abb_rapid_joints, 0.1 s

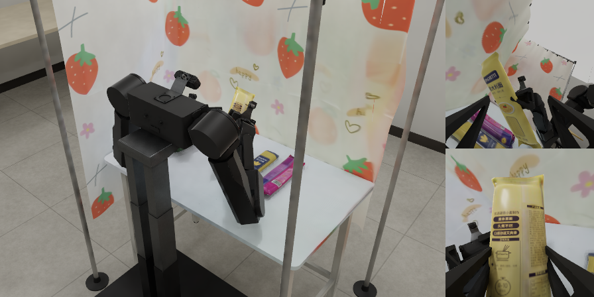R joints -17 8 34 -112 -46 -15 42, 430 47 220, 63 74 -22, 57 -64 -51, 74. L joints 10 -20 -11 82 99 -62 -35, 395 150 244, 32 -76 57, -87 1 50, 99. Camera -909 -1002 1225, 63 53 -56, 64 -76 0
T_ROB_R: MoveAbsJ [-17.4,8.1,34.1,-111.6,-46.3,-14.8,42.0], vmax, fine, tool0;
T_ROB_R: g_MoveTo 74.2;
T_ROB_L: MoveAbsJ [9.5,-20.3,-10.8,81.5,99.4,-61.9,-35.5], vmax, fine, tool0;
T_ROB_L: g_MoveTo 98.7;

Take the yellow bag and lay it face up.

T_ROB_R: MoveAbsJ [-16.2,10.3,28.3,-111.2,-57.3,-2.8,33.6], vmax, fine, tool0;
T_ROB_R: g_MoveTo 33.6;
T_ROB_L: MoveAbsJ [9.5,-19.0,-10.8,82.2,97.2,-61.0,-34.9], vmax, fine, tool0;
T_ROB_L: g_MoveTo 100.0;
